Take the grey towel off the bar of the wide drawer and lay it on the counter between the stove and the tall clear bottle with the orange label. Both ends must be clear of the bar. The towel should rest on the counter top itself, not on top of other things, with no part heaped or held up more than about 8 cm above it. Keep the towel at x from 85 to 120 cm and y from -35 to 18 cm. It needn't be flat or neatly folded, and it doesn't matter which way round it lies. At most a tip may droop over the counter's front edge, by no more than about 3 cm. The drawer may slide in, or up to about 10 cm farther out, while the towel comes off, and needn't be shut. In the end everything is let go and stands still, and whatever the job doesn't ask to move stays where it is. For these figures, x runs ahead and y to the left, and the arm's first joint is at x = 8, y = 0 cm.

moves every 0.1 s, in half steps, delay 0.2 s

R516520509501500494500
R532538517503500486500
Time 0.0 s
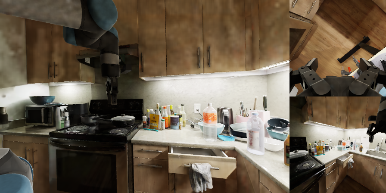C500 R464508373502600504543503410085

R558574532506498473500
R574596541507498467500
R584614546507498463493
R584614546508500461493
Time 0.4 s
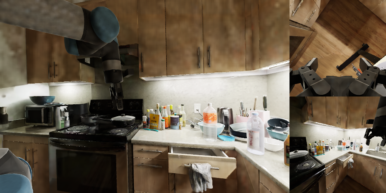C500 R474518378516598508544500410085

R584616546506498460491
R584616546506498460500
R584616546507498463495
R582616545507498463500
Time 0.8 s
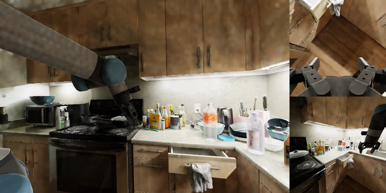C500 R490538388541590513543493410076

R581618544507498463494
R581618544505498462500
R581618544507498463494
R581616544505498462500
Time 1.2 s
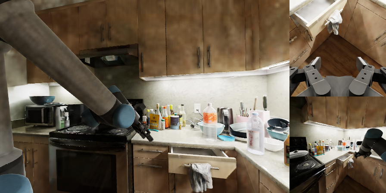C500 R507558397562576518542487410070

R581616544506498460495
R582614545506500460500
R581614547508498461495
R581614547507498463500
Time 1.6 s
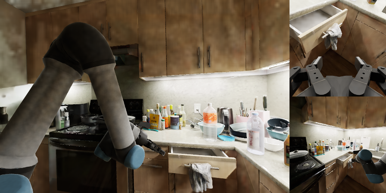C500 R522578406580556522538482409065

R584614546507498463494
R585612545507500463500
R582608543507500463495
R576602540506498464500
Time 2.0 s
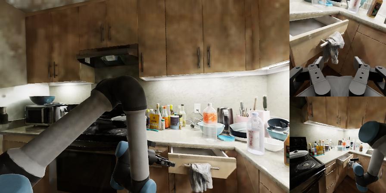C500 R540600416592531526533477408058

R557578529504498472500
R540558519502500480500
R517528507499500493500
R507516499
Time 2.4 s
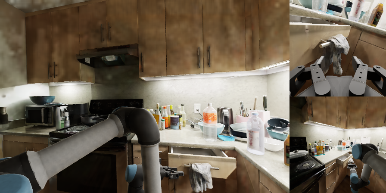C500 R549612421595514527530475408056

R500504496
hold
hold
hold
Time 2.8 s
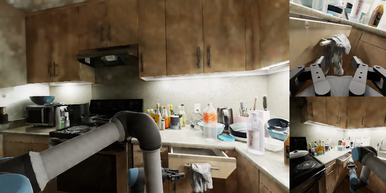C500 R550614422595514527530474408056

hold
R521522503
R542542507
R577576513500502500493
R599596516500502500493
R606578519500502500493
R595548523
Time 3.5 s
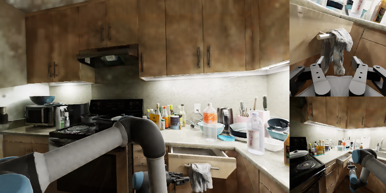C500 R562625424595514526529474408050

R574518520
R559514517
R530506507500500500460
R511506504500500500460
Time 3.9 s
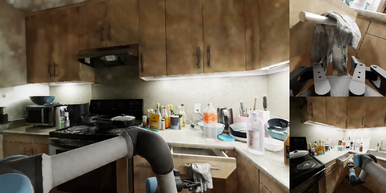C500 R577631427596514526529474408049

R500504500500500500460
R500504500500498500467
R500502500500498500479
R498502499500500500485
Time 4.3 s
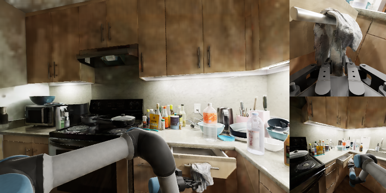C500 R579632428595514526529475408015

hold
hold
hold
hold
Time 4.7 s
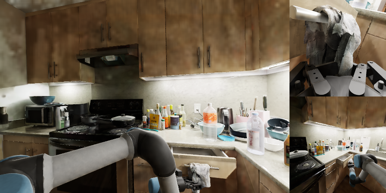C500 R579632427596514526529474408001

hold
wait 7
R499500502500500500540
R499500502500500500540
R500500500500500500540
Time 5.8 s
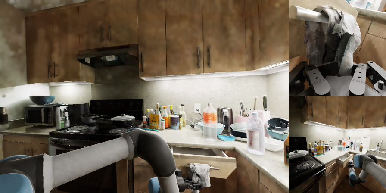C500 R579632427595514526529474408001

R502500501500500500534
R502500501500500500521
R500500500500500500508
hold
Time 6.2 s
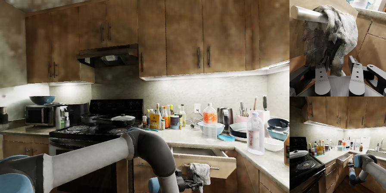C500 R579632428596514526529475408049

hold
hold
hold
hold
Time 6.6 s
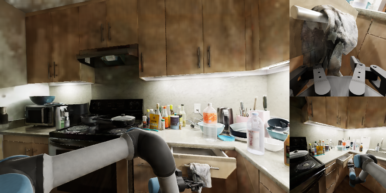C500 R579632428596514526529475408049

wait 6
R500504504
R498510508
R496512507
R496510507
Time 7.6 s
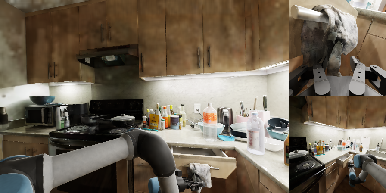C500 R579632428595514526529475408049

R497506505
R500504504
hold
hold
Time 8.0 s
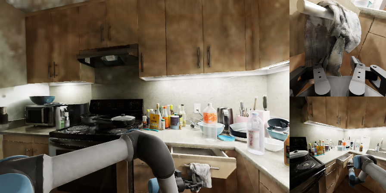C500 R578634429595514526529474408049

hold
hold
hold
hold
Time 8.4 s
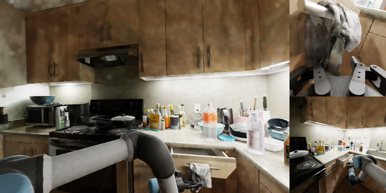C500 R578634429595514526529475408049

hold
R500500500500500500460
R500500500500500500460
R500500500500500500460
R500500500500500500468
R500500500500500500480
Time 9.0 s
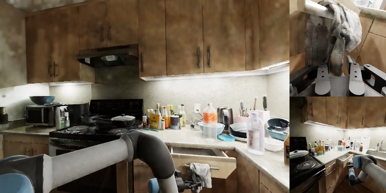C500 R578634429595514526529475408020

R500500500500500500490
hold
hold
hold
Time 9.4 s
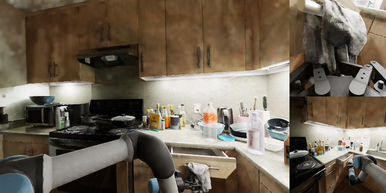C500 R578634429595514526529475408000

hold
hold
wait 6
R500500500500500500540
R500500500500500500540
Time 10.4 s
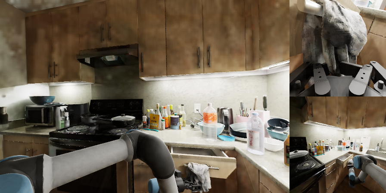C500 R578634429595514526529475408000

R500500500500500500540
R500500500500500500540
R500500500500500500528
R500500500500500500515
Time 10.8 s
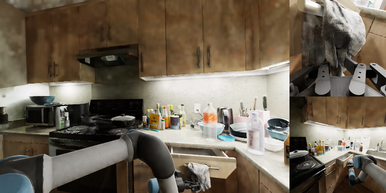C500 R578634429595514526529475408040

hold
hold
hold
hold
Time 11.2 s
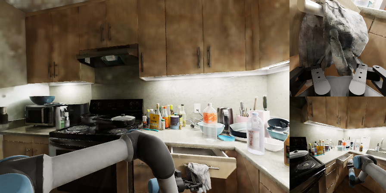C500 R578634429595514526529475408055

hold
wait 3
R484500496
R468498492
R452502487
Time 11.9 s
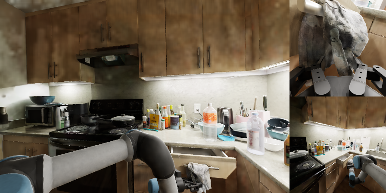C500 R578634429595514526529474408055

R448504487
R454506488
R462508490
R481506494
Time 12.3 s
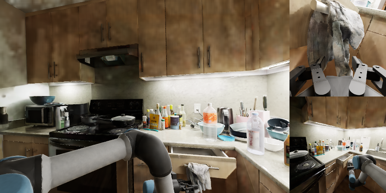C500 R568636426595514526529474408055

R490502497
hold
hold
hold
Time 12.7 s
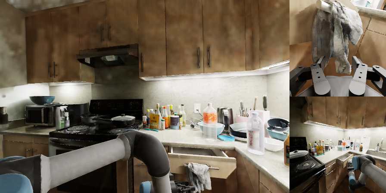C500 R567636426595514526529475408055

hold
R513500501
R529500502
R538502502
R538504502
R523504499
R512504500
R504502497
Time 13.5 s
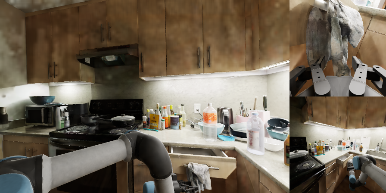C500 R572636427595513527529475408055

R504502497
hold
hold
hold
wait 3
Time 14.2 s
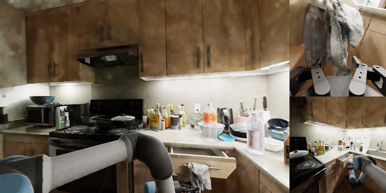C500 R573637426595513526529475408055

hold
hold
hold
R500500500500500500460
